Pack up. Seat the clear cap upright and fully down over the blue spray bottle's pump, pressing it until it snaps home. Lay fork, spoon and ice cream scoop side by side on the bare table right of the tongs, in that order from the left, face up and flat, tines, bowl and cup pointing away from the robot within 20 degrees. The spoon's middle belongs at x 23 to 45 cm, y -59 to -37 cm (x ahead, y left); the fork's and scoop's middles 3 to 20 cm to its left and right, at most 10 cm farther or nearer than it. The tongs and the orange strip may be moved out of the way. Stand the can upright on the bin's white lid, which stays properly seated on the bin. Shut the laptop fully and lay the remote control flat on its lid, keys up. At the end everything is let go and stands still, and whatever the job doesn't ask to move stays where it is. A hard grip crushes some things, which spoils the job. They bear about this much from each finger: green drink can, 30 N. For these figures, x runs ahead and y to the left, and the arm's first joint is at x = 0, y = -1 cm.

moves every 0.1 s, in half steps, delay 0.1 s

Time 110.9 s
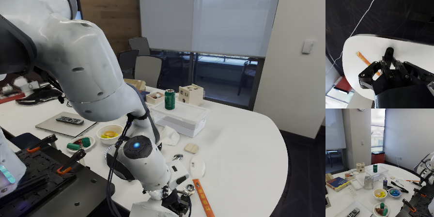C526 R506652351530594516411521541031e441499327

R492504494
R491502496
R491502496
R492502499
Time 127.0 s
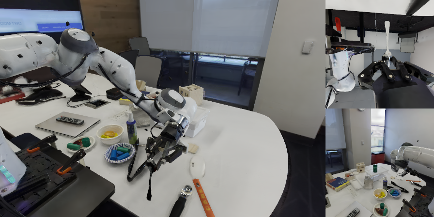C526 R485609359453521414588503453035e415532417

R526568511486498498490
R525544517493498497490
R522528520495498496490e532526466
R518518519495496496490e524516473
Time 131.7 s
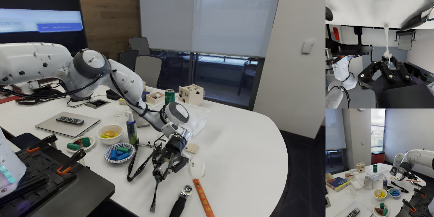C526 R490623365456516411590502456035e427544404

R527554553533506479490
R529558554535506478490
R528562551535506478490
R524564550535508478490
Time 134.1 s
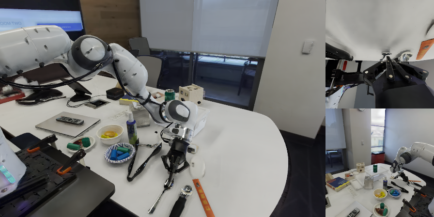C526 R501649383469565431591501459000e431530402

hold
hold
hold
R503498503
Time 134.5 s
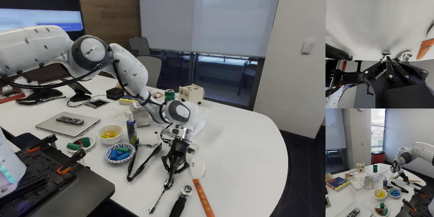C526 R501649382469565431591501459000e432530402

R503498503
hold
hold
hold
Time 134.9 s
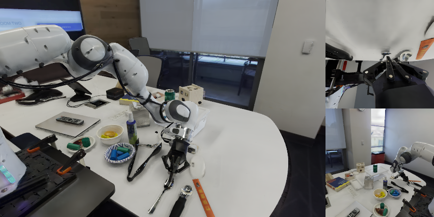C526 R501649382469566431591500459000e432530402

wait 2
R502470510
R505440519504498502500
R481426540526476516500
R452420556546456530500
R417440560563434540500
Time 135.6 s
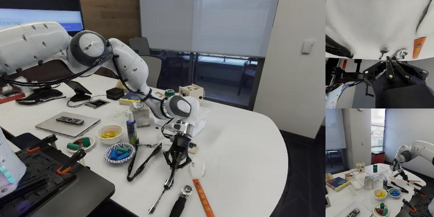C526 R503643387472571435594507467000e431521402

R389458555571420543500
R372472545572410540500
R360482531569406538500
R355486523565402532500
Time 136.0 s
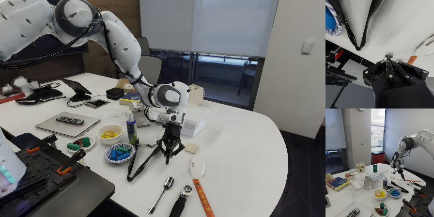C526 R496640399481585452596526507000e427501401

R365486520565400526500
R378482521563396516500
R384480522559394510500e479400423
R394480518553398503500e484420430
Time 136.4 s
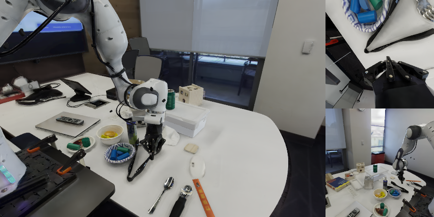C526 R477641409491597478571522567000e424483392

R400482514547404496500
R422486504535424495500
R440488492525442493500
R467492481512464497500
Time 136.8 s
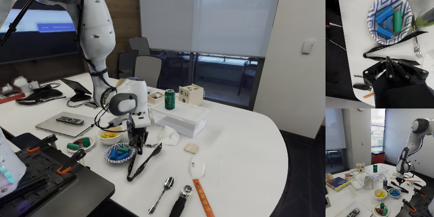C526 R466640415498600496540504592000e423477386

R482494477505480498500
R491496475500490500500
R496498474
R496498474
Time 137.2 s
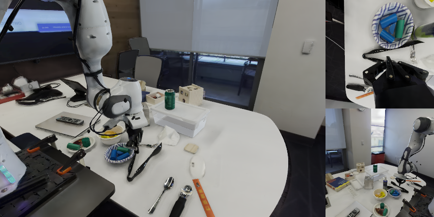C526 R463639416500600501530499595000e423475383

R497500472
R498500475
R500500480
R503500488
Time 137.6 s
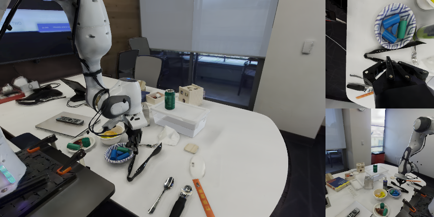C526 R463639414499600500528500596000e423475382

R502500494
hold
hold
hold
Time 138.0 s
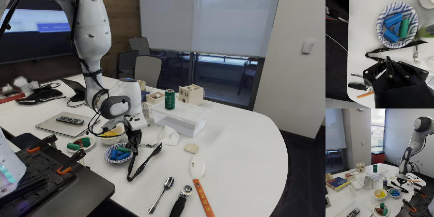C526 R463639412499600500528500596000e423475382

hold
R504518515
R510536526
R517556538
R524574545
R525578539
R524578530
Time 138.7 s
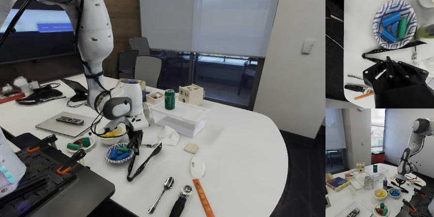C526 R464642416499600500527500596000e425478385

R523570517
R525564508
R524554504
R524548499
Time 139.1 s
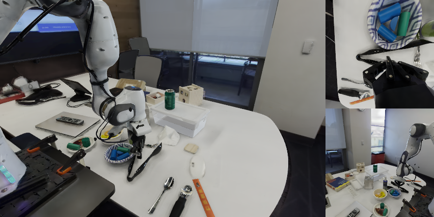C526 R466649418499600500527500596000e428484388

R525538498
R526530496
R526524496
R525522493
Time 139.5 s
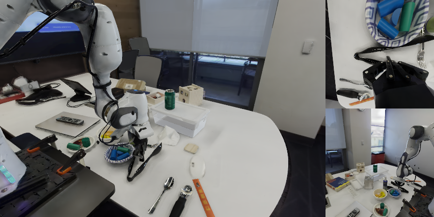C526 R469652417500600499528501596000e430487388

R525520491
R524520491
R522522490
R518522488
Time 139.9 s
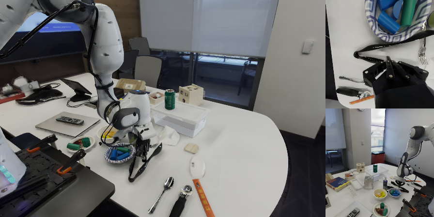C526 R473652415501600500529500596000e431488387

R507522488
R498522488
R491520485
R484520482
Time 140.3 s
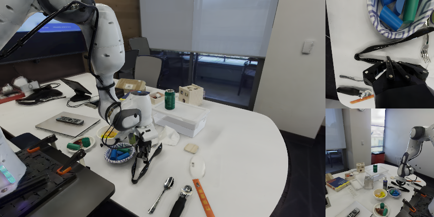C526 R474652413501600500529500596000e431488386

R475518472
R470516463
R466514457
R464510456
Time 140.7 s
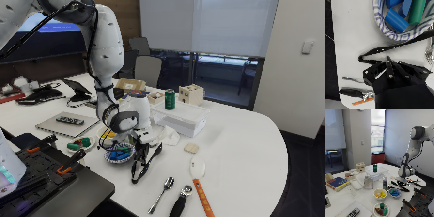C526 R471653409500600499529501596000e432488385

R466508457
R467504460
R473500462
R476498464
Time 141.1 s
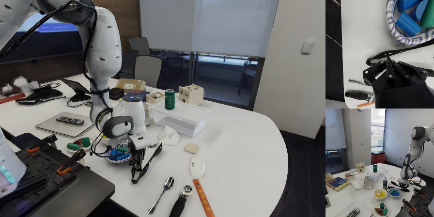C526 R466655403500600499529501596000e432488384

R483496464
R485496465
R488498467
R490498467
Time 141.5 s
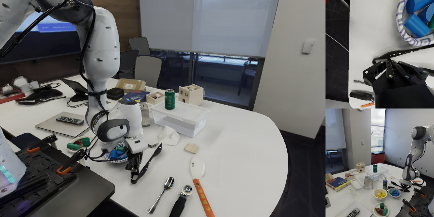C526 R464655397500600499529501596000e433487382

R491498470
R493498471
R493498471
R493498471
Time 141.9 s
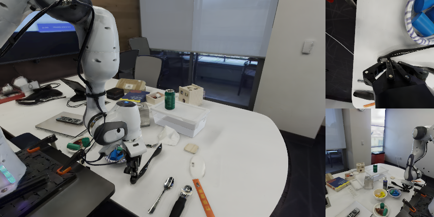C526 R463655393500600499529501596000e434487380

R494498469
R496498470
R496498470
R495500472
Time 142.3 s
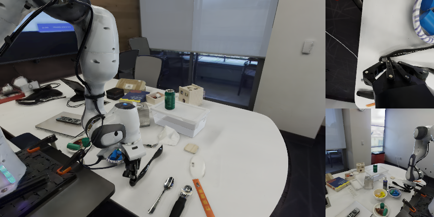C526 R463654389500600499529501596000e435487377

R495500481
R494500489
R494500498
R496498500
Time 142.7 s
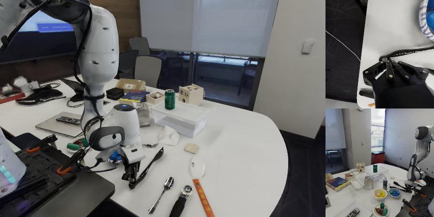C526 R463654386500600499529501596000e435487376

R496498500
R496500500
R496500500
hold
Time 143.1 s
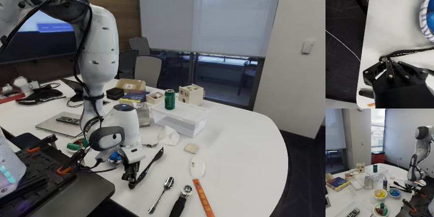C526 R463654386500600499528501596000e435487375

hold
R498500504
R498500506
R498500506
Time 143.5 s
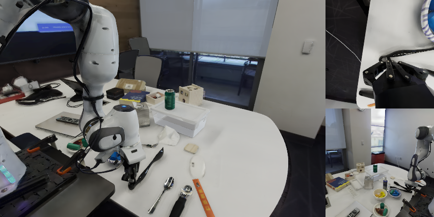C526 R463654385499600500528500596000e436487374

R498500504
hold
hold
hold
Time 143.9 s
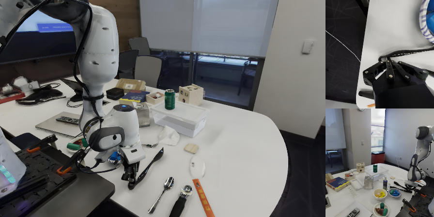C526 R463654386499600500528500596000e436486374

hold
R504476517
R508454532
R517424566500498504500
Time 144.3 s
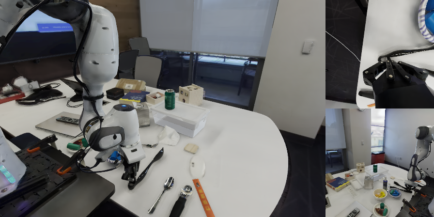C526 R463653387500600500529500596000e435485374

R523402593499494513500
R531406620499490522500
R542420636500488530500
R548450647504486537500
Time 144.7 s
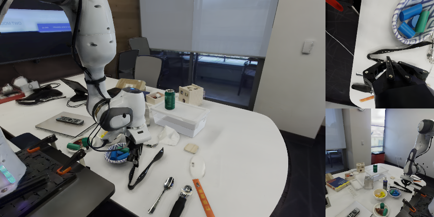C526 R466641401493600501525501597000e430477372

R551480655507484540500
R550504663510482541500
R548524671513482545500e566624548
R543536669514484543500e566642559
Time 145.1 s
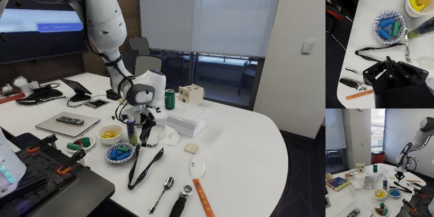C526 R472631422477597499518505598000e431478371

R541542663515484541500
R531544635514486532500
R523544610512490527500
R512540575509494519500
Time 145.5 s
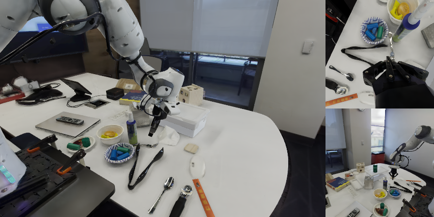C526 R478631440461592501511504599000e437492377

R505534550507496514500
R498528534507496509500
R493524527508496508500
R489520526508496508500
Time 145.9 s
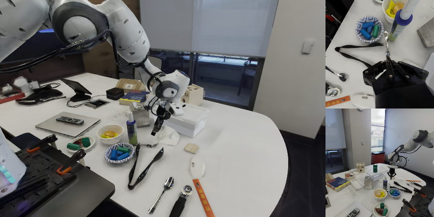C526 R481634445458591502510503599000e440499379

R487518525506496507500
R489518521504496506500
R494516513
R500510504
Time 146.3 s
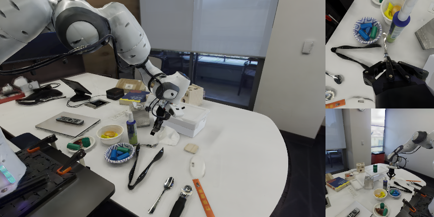C526 R479635448455589504509500600000e440501380

R503504497
R505500493
R503496493
R500496496
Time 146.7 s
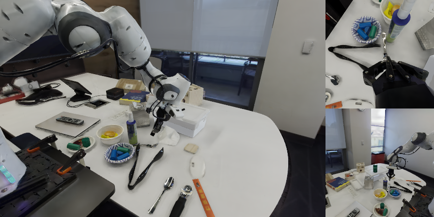C526 R479637449454589504508500600000e440503381

R497496497
R496496498
R496496498
R497496497
R497496497
R499496497
R499496497
R497496497
R497496497
R497498497
R497498497
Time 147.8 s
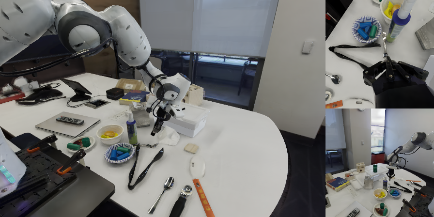C526 R480636448455589503508500600000e440503381

hold
hold
hold
hold
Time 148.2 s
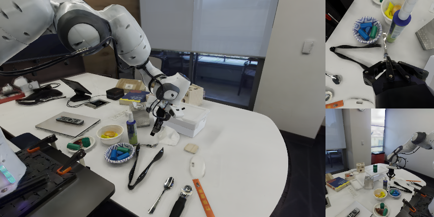C526 R479636448454589503508501600000e440502381

hold
R489518506500498500530
R475532509502496501530
R464548513501496503527
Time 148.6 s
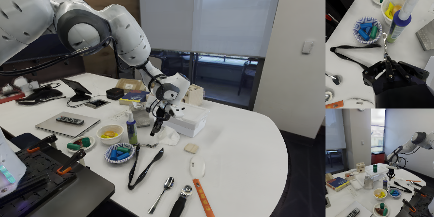C526 R478636448454589503508501600007e440503381

R461560516502494501518
R469562517503496499509
R477560514
R484556511
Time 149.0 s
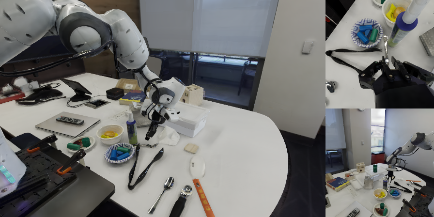C526 R471643449452588501505502600030e440504383

R489552510
R492550509
R492550509
R493546510
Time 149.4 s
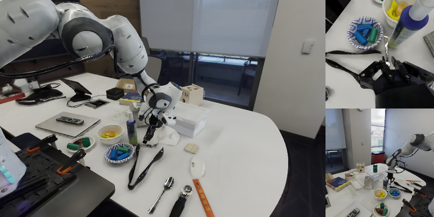C526 R469647449452588501506501600030e440506384

R494542508
R496538509
R499532508
R499530508
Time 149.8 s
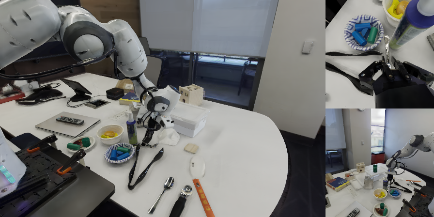C526 R466651449452588502506501600030e440508384

R499528506
R501526507
R503524508
R505522509
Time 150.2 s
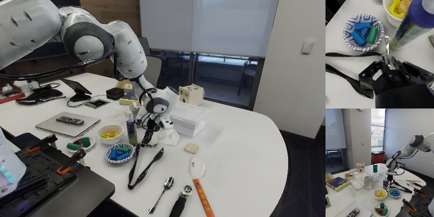C526 R466652448452588502506501600030e440509384

R507520509
R507520509
R505518509
R506514507
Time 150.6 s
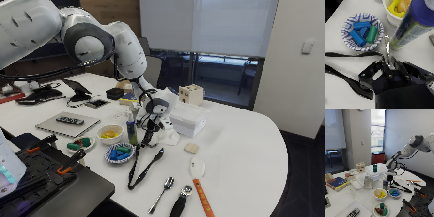C526 R466653449453588502506501600030e441509384

R506508507
R507502505
R505500504
R501498503
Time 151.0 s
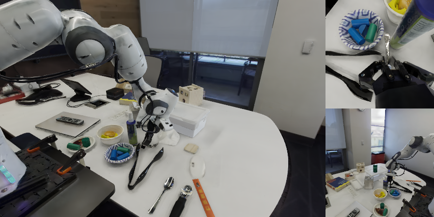C526 R466655449454589502505500600030e441511385

hold
R497498501
R496498500
R496498500
R496498498
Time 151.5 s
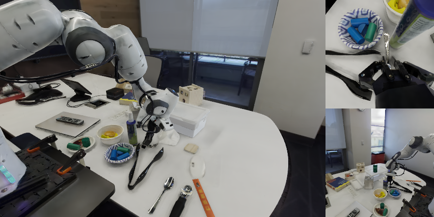C526 R467655450454589502505500600030e441511385

hold
hold
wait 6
R501498498499500502470
R500498500499500502470
